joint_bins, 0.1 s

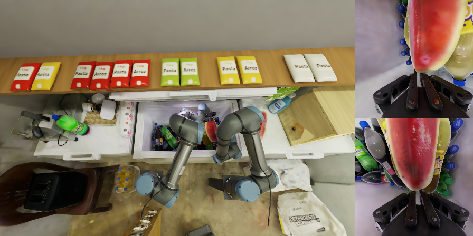R joints -64 -148 -143 25 98 20, 351 -240 282, 2 16 -99, 11 -98 -15, 10. L joints -112 -160 -74 -20 68 147, 648 -209 291, 9 -44 -89, -10 89 -45, 9. Camera 64 91 1627, 38 4 -92, 6 -100 -2

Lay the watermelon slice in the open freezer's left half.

128 128 128 128 128 128 28 128 128 128 128 128 128 26
